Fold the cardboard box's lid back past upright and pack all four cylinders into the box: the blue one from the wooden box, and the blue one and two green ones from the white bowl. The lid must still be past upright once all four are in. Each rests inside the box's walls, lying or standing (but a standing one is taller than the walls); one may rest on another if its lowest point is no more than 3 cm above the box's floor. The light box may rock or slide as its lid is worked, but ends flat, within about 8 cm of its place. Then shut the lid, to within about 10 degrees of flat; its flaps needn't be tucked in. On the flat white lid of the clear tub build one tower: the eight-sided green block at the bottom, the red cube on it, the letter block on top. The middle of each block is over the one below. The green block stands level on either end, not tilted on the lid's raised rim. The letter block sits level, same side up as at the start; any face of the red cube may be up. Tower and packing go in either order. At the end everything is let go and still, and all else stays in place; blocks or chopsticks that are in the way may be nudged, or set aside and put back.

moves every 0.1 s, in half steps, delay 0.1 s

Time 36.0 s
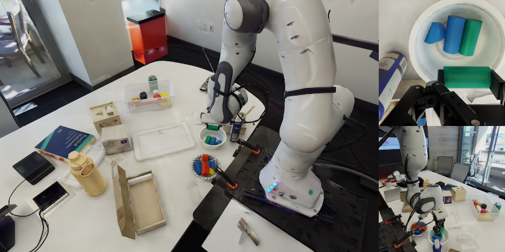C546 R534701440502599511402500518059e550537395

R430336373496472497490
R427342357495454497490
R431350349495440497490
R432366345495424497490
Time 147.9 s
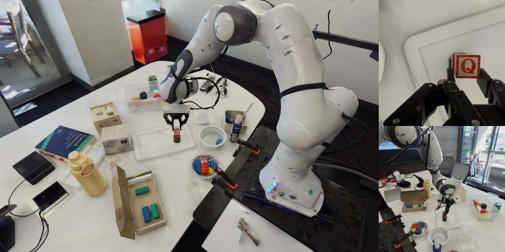C546 R485704440500597476400500500036e543552403

R497494504500500500509
R497492504
R497494504
R497496504
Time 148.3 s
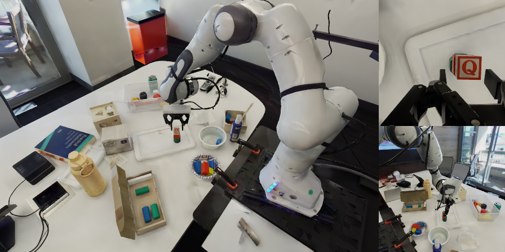C546 R485704439500597476400500500055e543552403

hold
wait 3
R500478498
R503454496
R505426495
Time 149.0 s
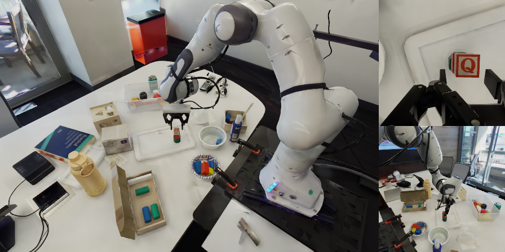C546 R485702440500597476400500499055e543551402

R508402491
R535424507500506502500
R561452523501510506500
R609500545505518513500
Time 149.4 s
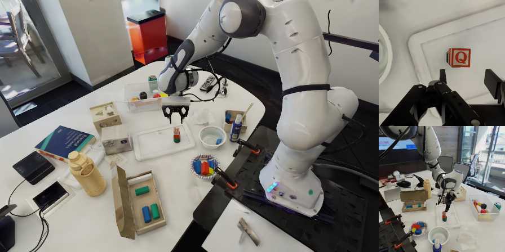C546 R484693441500597477400500500055e546545399

R645534562508524520500
R672546570513532527500
R680544567514536531500
R677528561513538535493
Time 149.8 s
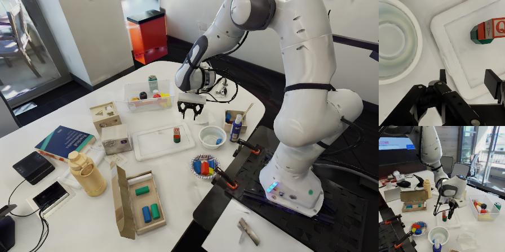C546 R505695452489598482401491514055e557542403

R672516557513536537493
R668508559511534537494
R665508562511532535500
R659514569509524526500
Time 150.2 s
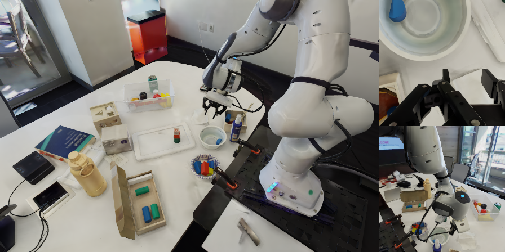C546 R534698462470595491409474532047e580542410

R654520574508516520500
R633532578505508513500
R610538580504502511500
R577546573502498509500
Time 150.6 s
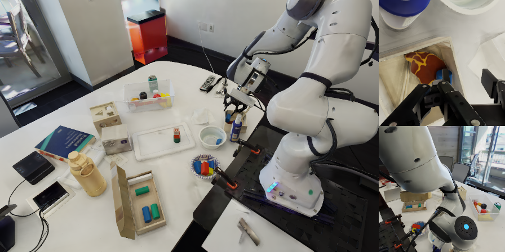C546 R560700471462593497415467540047e600545412

R554552566503496507500
R525544546501496506500
R506534530501496504500
R498522518
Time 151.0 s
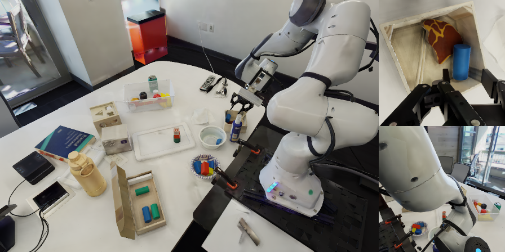C546 R570704478461592498415465540047e605550414

R498514512
R498508510
R498508510
R498508508
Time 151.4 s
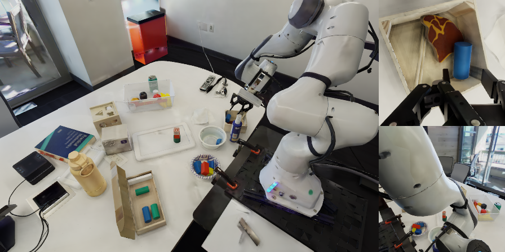C546 R570706479461592498415465540047e606553415

R499506506
R500504502
hold
hold
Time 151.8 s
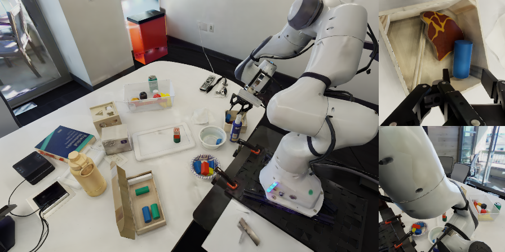C546 R569707480460592498415464539047e606554416

R498496500
R498496500
hold
hold
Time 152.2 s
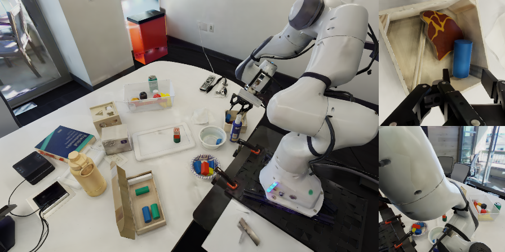C546 R569707480460591498415463539047e607554416

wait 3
R492512498500498500491
R486524497500496500491
R482534498500496500493
R480542500
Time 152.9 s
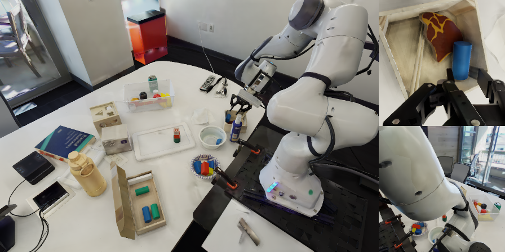C546 R568708480459591497415463538038e607555416

R480544506
R484542509
R489532512
R495524513
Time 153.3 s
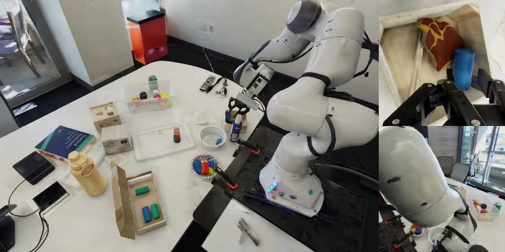C546 R566713478458590495415462538038e607559418

R499516514505502495500
R499512514505502495500
R500510512505500495500
R500510512503500495500
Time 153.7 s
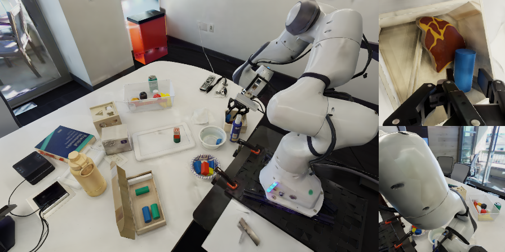C546 R565714478458590495415462538038e607560418

R498508508
R501508504
R504506503
R506502501
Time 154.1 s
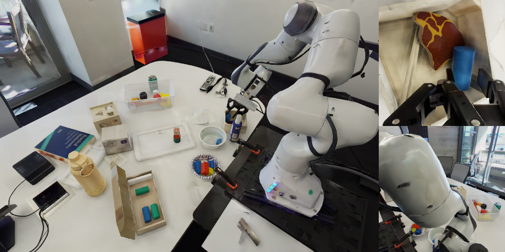C546 R565715480459591497414463536038e605561419

R504500501
hold
hold
hold
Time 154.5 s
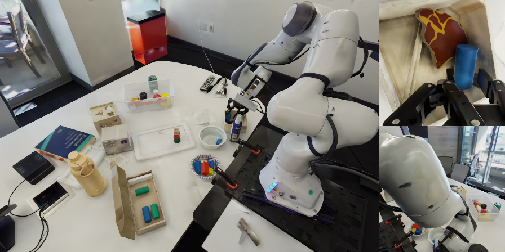C546 R566715480460592497414464537038e605561419

hold
hold
hold
hold
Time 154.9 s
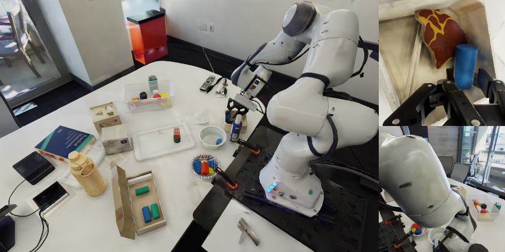C546 R565715480460592497415464537038e605561420

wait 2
R496504497
R494512499
R490520498
R488526500
R487530502
R489530502
R495524505
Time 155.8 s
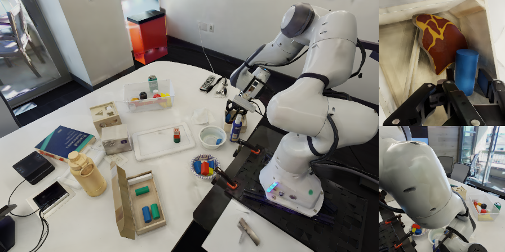C546 R563718479459591496415464537038e604563420

R497518505
R501512506
R501508506
R501508506
